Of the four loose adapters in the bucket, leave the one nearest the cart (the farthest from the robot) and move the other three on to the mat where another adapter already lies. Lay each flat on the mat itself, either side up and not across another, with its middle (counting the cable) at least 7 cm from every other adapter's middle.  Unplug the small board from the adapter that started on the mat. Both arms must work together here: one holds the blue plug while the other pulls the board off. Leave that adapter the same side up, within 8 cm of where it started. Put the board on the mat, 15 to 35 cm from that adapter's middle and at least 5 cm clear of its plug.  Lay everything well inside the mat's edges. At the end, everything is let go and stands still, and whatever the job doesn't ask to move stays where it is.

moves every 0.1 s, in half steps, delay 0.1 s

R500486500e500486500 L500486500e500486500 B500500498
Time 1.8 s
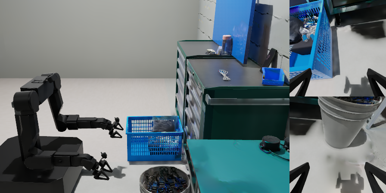C520 R448767644584552485491485401099e330744647 L458767783585553504495515401099e341744797

R502470500e502472500 L500470506e500472502
R502456500e502458500 L500456506e500458502
R502446500e502446500 L500446504e500446502
R502438500e500438500 L500438504e500438500
R500430500e500430500 L500430506e500430500
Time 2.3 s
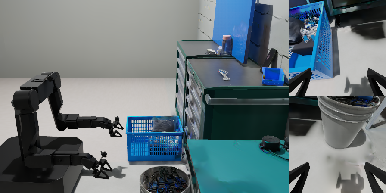C520 R448765643584552485491485401099e330742647 L458765783585553504495515401099e341742796

R502422500e500422500 L502420506e500422500
R504414502e502416500 L502416502e500416500
R504414498e500408500 L502416504e498408498
R502414498e500400502 L502416506e498400498
R502414500e498392504 L502416506e498392498
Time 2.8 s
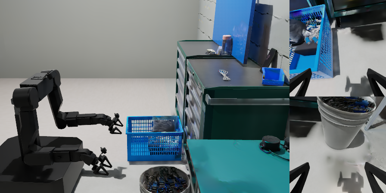C520 R447758643584553484490486401099e330738647 L457758783584554504496514401099e341738797

R504416504e498386506 L505414508e498384498
R504416504e499378508 L504414506e498376494
R504414504e499370512 L504412506e497370492
R506426502e499378514 L506424506e497376490
R506438504e499384516 L508436505e497384488
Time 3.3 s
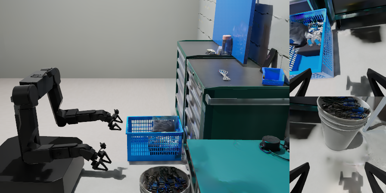C520 R447750643583553484490486402099e330734645 L457750783584554504495514401099e341734798

R506436504e499376516 L506436506e497376486
R504442504e499382516 L504442506e497382486
R506434504e499374516 L506432506e497374486
R504442502e499380516 L505440508e497380486
R506432502e499372516 L507430508e497372486
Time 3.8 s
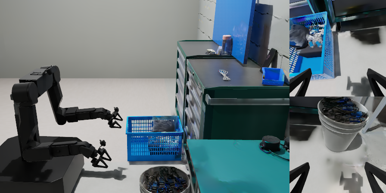C520 R447746643584552484490486402099e330730645 L457746783584554504495514401099e341730798

R506438502e499378516 L507438508e497378486
R506444502e499384518 L507442508e497384486
R506436504e499376518 L507436508e497376486
R504442502e499382518 L505442508e497382486
R506434502e499374518 L507432508e497374486
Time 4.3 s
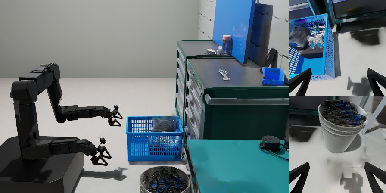C520 R447742643584552484490486402099e330726645 L457742783584553504495514401099e341726798

R504442502e499380518 L505440508e497380486
R506432502e499372518 L507432508e497372486
R506440502e499378518 L507438508e497378486
R506444502e499384518 L507444508e497384486
R506436502e499376518 L507436508e497376486
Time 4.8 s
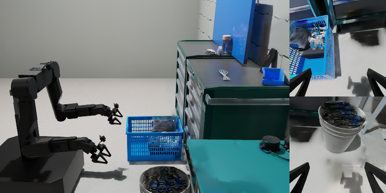C520 R447738643584552484490486402099e330723645 L457738783584554504495514401099e341723798

R504442502e499382518 L505442508e497382486
R506434502e499374518 L507432508e497374486
R504442502e499380518 L505440508e497380486
R506432502e499372518 L507432508e495372486
R506440502e499378518 L507438508e497378486
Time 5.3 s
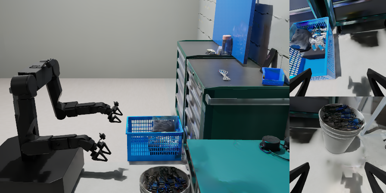C520 R447734643584553484490486402099e330719645 L457734783584554504495514401099e341718798

R506444502e499384518 L507444508e495384486
R506436502e499376518 L507436508e495376486
R504442502e499382518 L505442508e495382486
R506434502e499374518 L505434508e495374486
R504442502e499380518 L505440508e495380486
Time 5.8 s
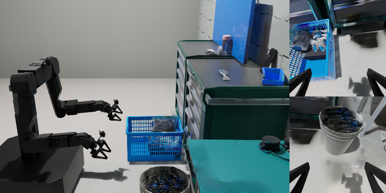C520 R447731643584552484490486402099e330715645 L457731783585553504495514401099e341715798

R506432502e499372518 L507432508e495372486
R506440502e499378518 L505440508e495378486
R506444502e499384518 L507444508e495384486
R506438502e499376518 L507436508e495376486
R504442502e499382518 L505442508e495382486
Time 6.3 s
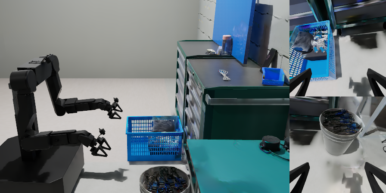C520 R447726643584552484490486402099e330711645 L457726783585553504495514401099e341711798

R506434502e499374518 L505434508e495374486
R504440502e499380518 L505440508e495380486
R506432502e499372518 L505432508e495372486
R506440502e499378518 L505440508e495378486
R506444502e499384518 L507444508e495384486
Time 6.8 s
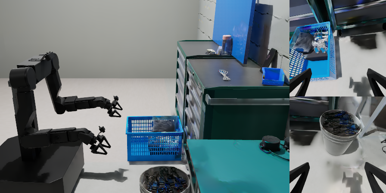C520 R447723643584553484490486402099e330708645 L457723783584554504495514401099e341708798

R506438502e499376518 L505438508e495376486
R504442502e499382518 L505442508e495382486
R506434502e499374518 L505434508e495374486
R504440502e499380518 L505440508e495380486
R506432502e499372518 L507432508e495372486
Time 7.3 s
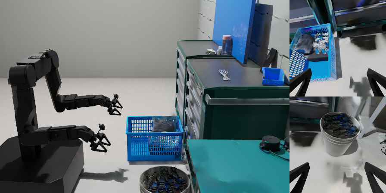C520 R447719643584552484490486402099e330704645 L457719783584553504495514401099e341704798

R506440502e499378518 L505440508e495378486
R506444502e499384518 L507444508e495384486
R506438502e499376518 L505438508e495376486
R506442502e499382518 L505442508e495382486
R506434502e499374518 L505434508e495374486
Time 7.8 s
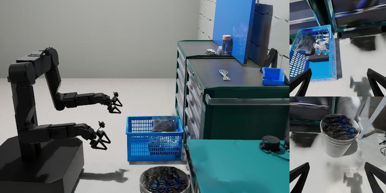C520 R447715643584552484490486402099e330700645 L457716783585553504495514401099e341700798

R504440502e499380518 L505442508e495380486
R506432502e499372518 L505434508e495372486
R506440502e499378518 L505440508e495378486
R506444502e499384518 L507444508e495384486
R506438502e499376518 L505438508e495376486
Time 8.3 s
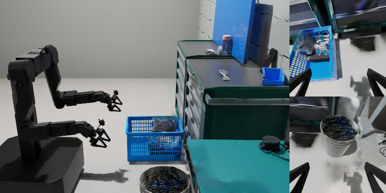C520 R447712643584552484490486402099e330696645 L457712783584554504495514401099e341696798

R504442502e499382518 L505442508e495382486
R506434502e499374518 L505434508e495374486
R504440502e499380518 L505442508e495380486
R506432502e499372518 L505432508e495372486
R506440502e499378518 L505440508e495378486
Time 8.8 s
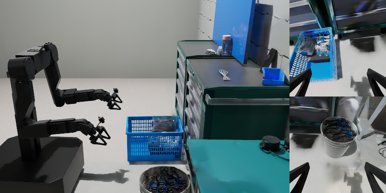C520 R447708643584552484490486402099e330693645 L457708783584554504495514401099e341693798

R506444502e499384518 L507444508e495384486
R506436502e499376518 L505438508e495376486
R504442502e499382518 L505442508e495382486
R506434502e499374518 L505434508e495374486
R506442502e499380518 L505442508e495380486
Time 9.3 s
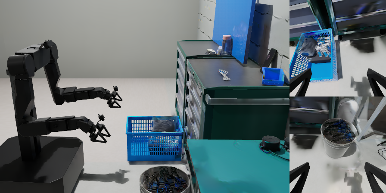C520 R447704643584552484490486402099e330689645 L457704783585553504495514401099e341689798

R506436502e499376518 L507438508e495376484
R506444502e499382518 L505444508e495382486
R506448502e499388518 L505448508e495388486
R504454502e499394518 L505456508e495394486
R504460502e499400516 L503462508e495400486
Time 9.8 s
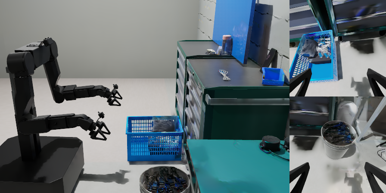C520 R447700643584551484490486402099e330685645 L457701783585553504495514401099e341685798

R502464500e499406516 L503464508e495406486
R502466502e499412516 L502464506e495412486
R502466502e499418516 L500466504e495418486
R502466502e499424514 L500466502e497424488
R500464500e499428512 L500466500e497430488
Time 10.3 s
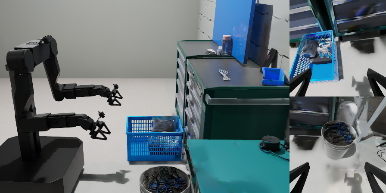C520 R448700644584552485491485401099e330681646 L458700784585553504495516401099e341681798

R500464500e499434510 L500468500e497436488
R500466498e499440508 L500468498e497442488
R500468498e498446506 L498468498e497446488
R498468496e498450504 L498466498e497452492
R500466498e498456502 L500466500e498456496
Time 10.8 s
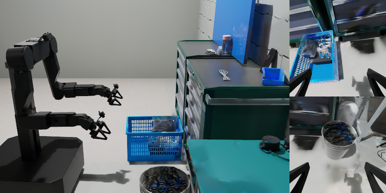C520 R448700644584552485491485401099e330678647 L458700783585553504495516401099e341678797

R500468498e498462502 L500466500e500462498
R500472498e498468502 L500472500e500468498
R500476500e498474502 L500478500e500474498
R500482500e498480502 L500484500e500480498
R500490500 L500490500
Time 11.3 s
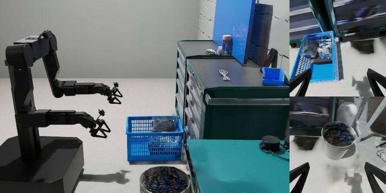C520 R448697643584552485491485401099e330675647 L458697784585553504495515401099e341674797

R500494500 L502494500
hold
hold
R479502492498494502500 L501482488498508498500
R459508483496488504500 L500466478498514498500
R421516458495480510500 L503434466496522496495
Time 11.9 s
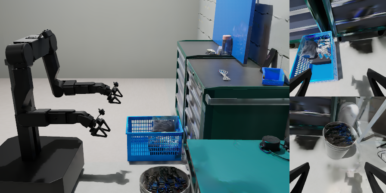C520 R447696644584553487494485401099e328673645 L457696781584554501492514401099e341673797

R391526440491474517500 L507410455495530492495
R376526429487472519500 L513386455497536490492
R377524435489470517500 L514376443495540490495
R377524439489468517500 L513374439495540488492
R373526435489468519500 L511380439495540488495
